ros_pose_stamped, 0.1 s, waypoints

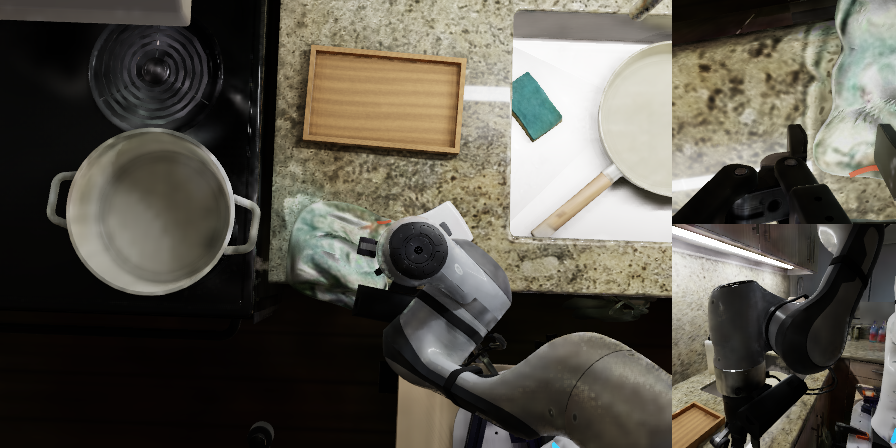R 312 343 74, 1 -3 -100, 16 99 -2, 41. Camera 265 449 1400, 7 0 -100, 4 -100 0
pose: {position: {x: 0.3117, y: 0.3427, z: 0.0736}, orientation: {x: 0.081, y: 0.997, z: -0.013, w: 0.004}}
gripper: {position: 0.0408}

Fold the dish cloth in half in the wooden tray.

pose: {position: {x: 0.3125, y: 0.3447, z: 0.0363}, orientation: {x: 0.080, y: 0.997, z: 0.000, w: 0.000}}
gripper: {position: 0.0410}
